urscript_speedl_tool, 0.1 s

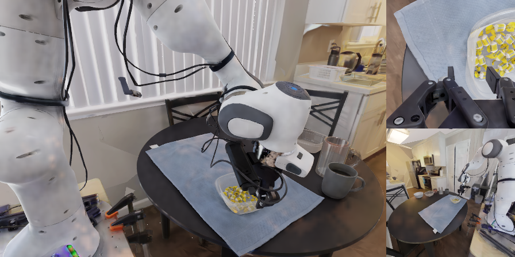R 183 429 478, -3 98 22, -14 -22 97, 48. Camera 528, 0 40 91, 100 0 0

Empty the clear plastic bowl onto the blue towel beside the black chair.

speedl(in_tool([-0.005, 0.010, 0.105, 0.00, 0.00, 0.00]), a=5)
rq_move(114)
